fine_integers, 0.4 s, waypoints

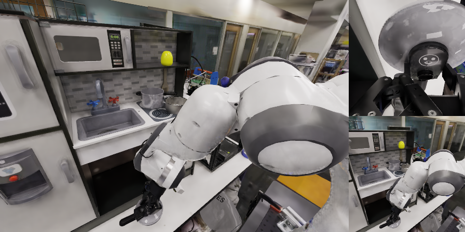R 504 307 176, 10 48 -87, -98 20 0, 49. Camera 154 464 859, 66 -58 -48, -64 -77 5
50390,30716,17641,-17098,21002,4501,4940

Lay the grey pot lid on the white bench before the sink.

51064,31514,8281,-17056,20997,4550,895
